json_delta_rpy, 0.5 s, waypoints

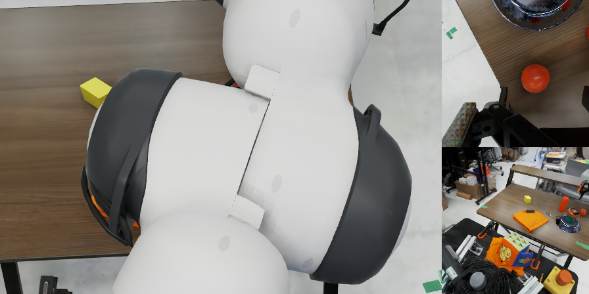R 727 -223 90, 2 0 -100, 34 94 1, 80. Camera 88 -87 930, 47 0 -88, 1 -100 0

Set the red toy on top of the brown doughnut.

{"arm": {"position": {"x": 8.1, "y": -5.9, "z": -12.0}, "rotation": {"roll": 0.2, "pitch": 1.2, "yaw": 0.0}}}
